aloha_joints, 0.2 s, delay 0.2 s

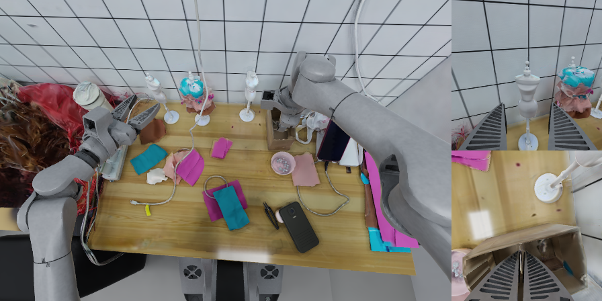R joints 11 -20 -103 -48 20 -41 64, 496 -196 64, 5 -1 -100, 97 -25 6, 6. L joints 72 22 -13 -112 -13 41 -30, 524 268 206, 87 -35 -34, -37 -93 0, 78. Base. Camera 142 -9 788, 34 3 -94, 0 -100 -3
[1.262, 0.388, -0.219, -1.957, -0.233, 0.707, -0.531, 0.65, 0.194, -0.341, -1.793, -0.838, 0.347, -0.715, 1.112, 0.05, 0.000, 0.000, 0.000]

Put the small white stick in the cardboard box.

[1.262, 0.388, -0.219, -1.957, -0.233, 0.707, -0.531, 0.67, 0.121, -0.261, -1.787, -0.672, 0.336, -0.629, 1.093, 0.17, 0.000, 0.000, 0.000]
